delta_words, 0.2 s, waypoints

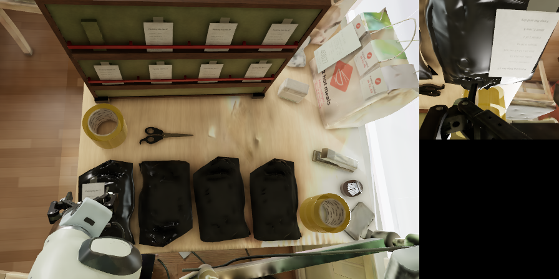R -203 808 70, -9 83 56, -99 0 -15, 88. Camera 899, 13 96 26, 99 -13 0

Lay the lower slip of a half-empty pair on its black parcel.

R right 6 up 6 away 1 tipaway 4 ccw 1 tipleft 2 open 1
